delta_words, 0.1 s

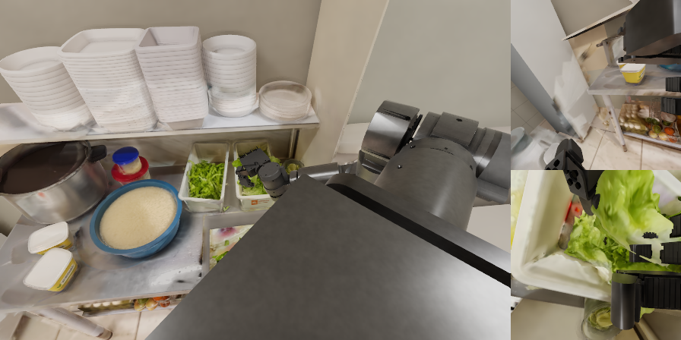R -5 772 674, 8 100 -5, -13 -4 -99, 48, tips -58 -62 139, -75 -126 141, -43 -128 132, -5 -90 64. L -586 700 -76, -83 50 26, 35 11 93, 129, tips -62 47 147, -94 191 126, -74 219 119, -11 105 32. Base. Head -48 48. Camera 893, 1 73 68, 100 -1 0

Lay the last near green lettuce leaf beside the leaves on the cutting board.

R up 12 near 2 tipaway 0 close 2t500500500r500500500 L right 0 tipaway 0 open 1i500501500 B500500500 E501499
